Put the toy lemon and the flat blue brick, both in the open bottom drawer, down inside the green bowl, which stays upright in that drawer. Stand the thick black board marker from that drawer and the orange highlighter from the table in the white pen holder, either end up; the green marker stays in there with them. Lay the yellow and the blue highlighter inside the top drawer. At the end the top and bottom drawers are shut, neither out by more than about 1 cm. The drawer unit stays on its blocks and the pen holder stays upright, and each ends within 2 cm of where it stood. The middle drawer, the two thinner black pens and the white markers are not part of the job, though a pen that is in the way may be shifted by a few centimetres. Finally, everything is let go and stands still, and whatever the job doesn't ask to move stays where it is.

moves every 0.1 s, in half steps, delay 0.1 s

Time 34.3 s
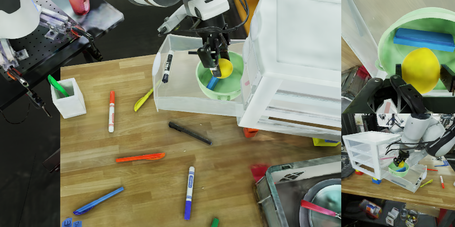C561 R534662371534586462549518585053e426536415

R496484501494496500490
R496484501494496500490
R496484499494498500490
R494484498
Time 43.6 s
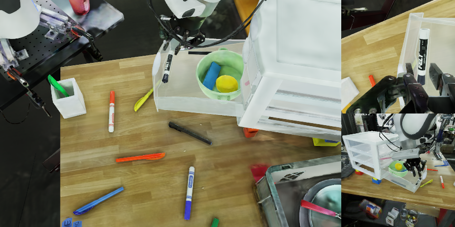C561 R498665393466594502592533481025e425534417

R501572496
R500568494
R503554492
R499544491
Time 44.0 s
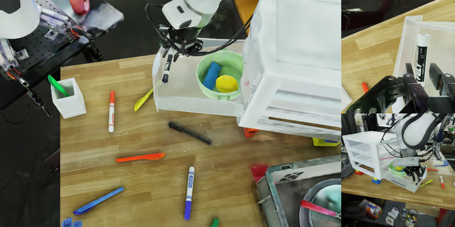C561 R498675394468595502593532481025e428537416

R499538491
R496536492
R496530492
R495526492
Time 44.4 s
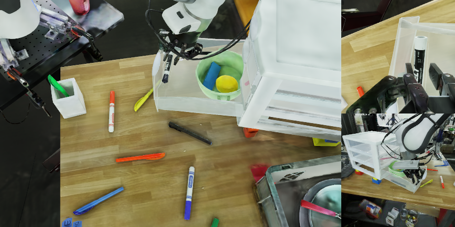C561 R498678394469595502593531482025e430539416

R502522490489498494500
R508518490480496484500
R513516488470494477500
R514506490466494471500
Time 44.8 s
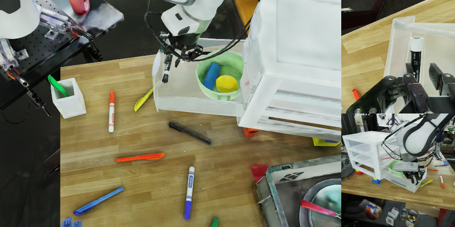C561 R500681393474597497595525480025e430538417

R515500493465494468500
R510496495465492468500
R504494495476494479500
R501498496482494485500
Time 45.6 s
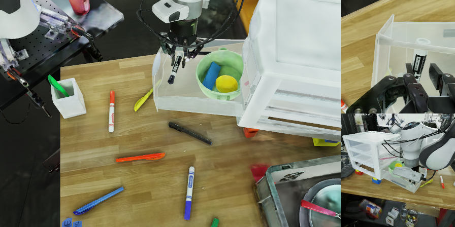C561 R505681392494597477598501479025e428535424

R497506497494496498500
R497506497494496498500
R495506496494496500475
R495506496496496501475
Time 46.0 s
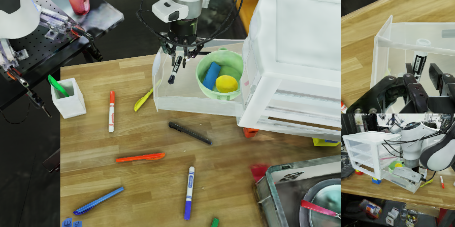C561 R505681392495597477598500479023e428535424

R497504497496496501479
R499504497497498501483
R499504497498498499483
R499504497500500500483
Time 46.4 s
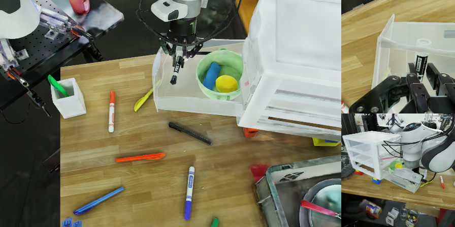C561 R505681392495597475598500481017e428535425

R499504497
R497504497
R497504497
R499504497
R499504497
R498504499
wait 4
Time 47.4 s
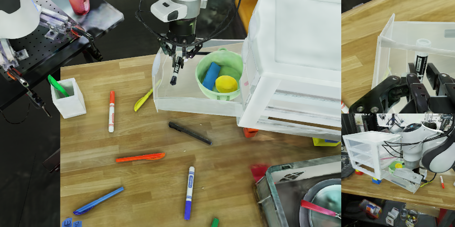C561 R504682391495597475598500481017e426534425

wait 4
R502452501
R502404501
R484366496511496504490
R464338493523492506490
R442348490535486508490
R423368485544480507490
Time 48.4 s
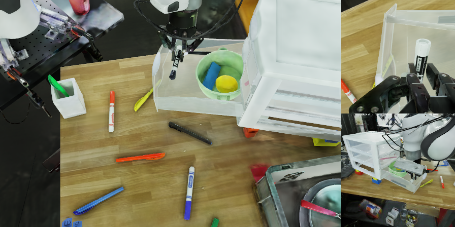C561 R503669390493598480598503481017e421529424

R412398485550478509490
R409420488552476510490
R412434490552476508490
R419438490552476508490
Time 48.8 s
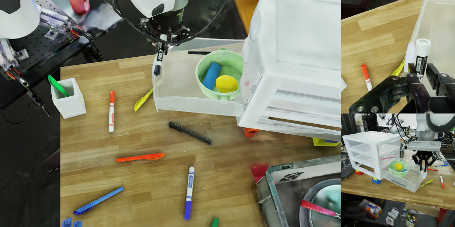C561 R490656385488599503599512490017e408522419

R421442489553476506490
R424444486555476507490
R428444481556478505490
R432446476556478505490
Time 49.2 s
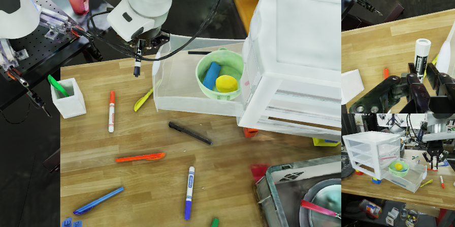C561 R474651382480593531598519504017e403521414

R434452470554478504490
R438458467554478504490
R438464465556478505490
R439468463556478505490
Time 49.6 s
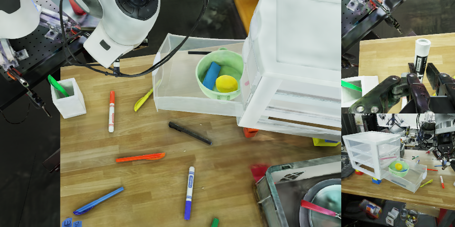C561 R460646378473581552596520518017e403523408

R440468461556480505490
R440468459556480505490
R443468458556480505490
R441468458556480505490
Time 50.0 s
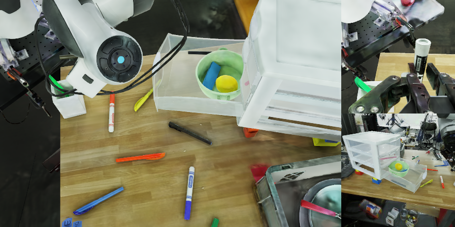C561 R449644374466566567594518530017e407527400

R438470454555478507490
R433470450555476507490
R435474451550476508490
R443476452547478506490
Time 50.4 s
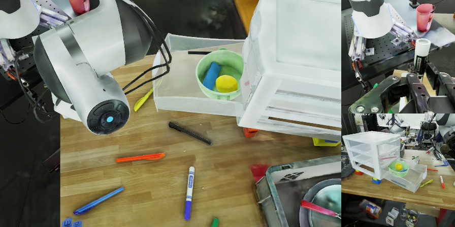C561 R437642371459544580591511541017e411536390

R456478457538482505490
R472488465528486504490
R486496469518488502490
R492500474513490500490
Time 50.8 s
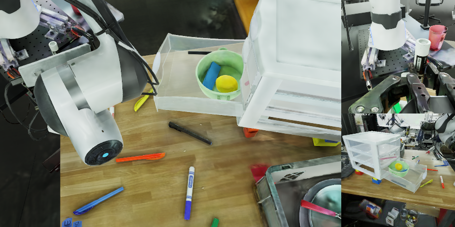C561 R428643367453526584588504548017e414545382

R497498478511490500490
R499496478508490501490
R499494478506492500490
R499494478506492500490
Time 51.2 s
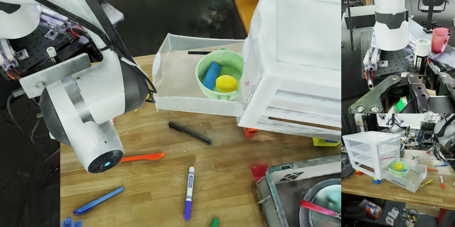C561 R426646367451523584587503550017e415549380

R499494480506492500490
R500490481506492500490
R503486480504494499490
R505480481503494499490
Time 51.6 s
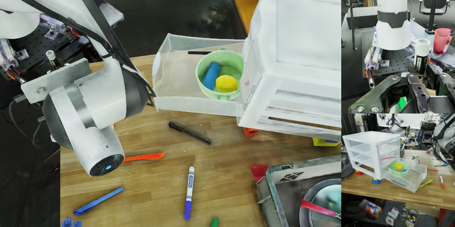C561 R425648366450521584586502551017e416551378

R507478481
R507476481
R506476483
R507480486
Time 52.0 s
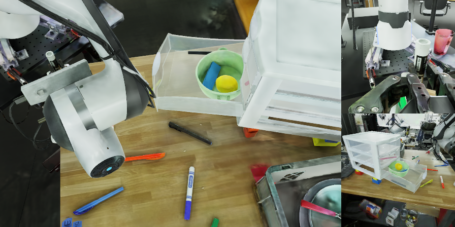C561 R425647365449521584586501552017e416551378

R506488489
R502494494
hold
hold
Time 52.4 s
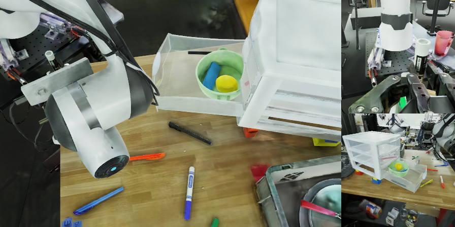C561 R426645364448521583585501553017e416551378

R497504501
hold
hold
hold
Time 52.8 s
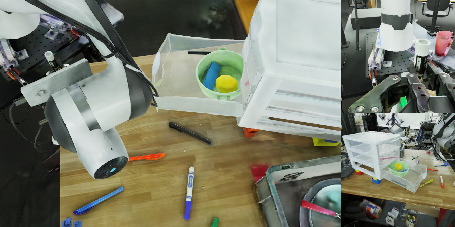C561 R426645364448520583585501553017e416552378

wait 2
R494498494493500495490
R485498488484500490490
R477498481478500486490
R471498481473502480490
R473506492480502484490
